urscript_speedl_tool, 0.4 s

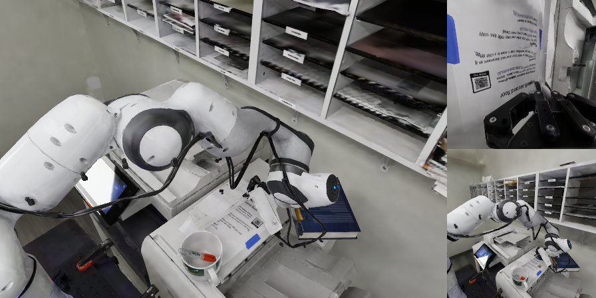R 81 810 694, -56 67 49, -46 -74 49, 8. Camera 864, 0 65 76, 100 0 0

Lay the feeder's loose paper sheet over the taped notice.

speedl(in_tool([0.002, -0.066, -0.003, 0.02, 0.00, 0.00]), a=5)
rq_move(255)
